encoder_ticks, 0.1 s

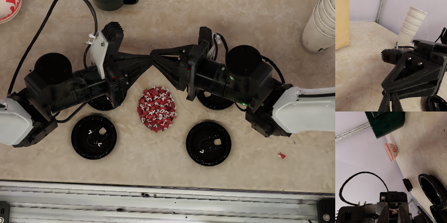R joints 49 113 45 57 -15 108, 294 11 107, 42 89 -20, -42 -1 -91, 13. L joints -45 108 35 62 19 -18, 284 34 110, 42 -89 -18, -81 -46 36, 5. Camera 1 6 860, 24 -2 -97, -1 -100 1
2608,3337,2559,2694,1877,3282,13,1532,3273,2444,2754,2263,1848,5

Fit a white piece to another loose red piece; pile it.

2604,3337,2561,2694,1872,3281,10,1532,3273,2444,2754,2263,1848,3
